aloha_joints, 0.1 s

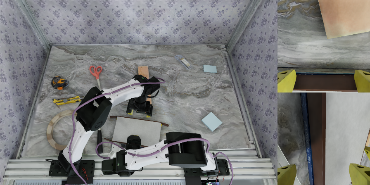R joints 92 117 73 -56 40 15, 95 23 40, 65 -11 -75, 74 -11 66, 65. L joints -49 128 101 -69 5 -39, 257 -2 36, -14 3 -99, -15 -99 -1, 70. Camera -144 3 971, 49 0 -87, 0 -100 0
[-0.860, 2.240, 1.754, -1.196, 0.093, -0.672, 0.75, 1.599, 2.045, 1.281, -0.980, 0.705, 0.256, 0.70]

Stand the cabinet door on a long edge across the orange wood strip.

[-0.863, 2.242, 1.733, -1.171, 0.099, -0.677, 0.76, 1.590, 2.049, 1.255, -0.950, 0.714, 0.255, 0.70]
